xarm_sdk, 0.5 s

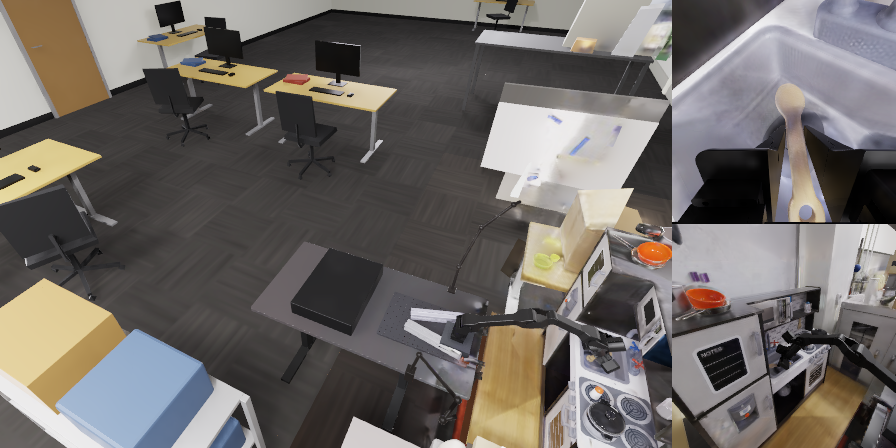R 603 179 -28, 42 49 -77, 66 -74 -11, 18. Camera -56 -1198 1508, -35 69 -64, 89 46 0
arm.set_servo_cartesian([603.1, 179.4, -28.1, -171.8, -39.3, 36.5])
arm.set_gripper_position(180)

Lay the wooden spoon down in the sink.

arm.set_servo_cartesian([604.7, 179.6, -36.7, -171.9, -38.7, 36.6])
arm.set_gripper_position(0)
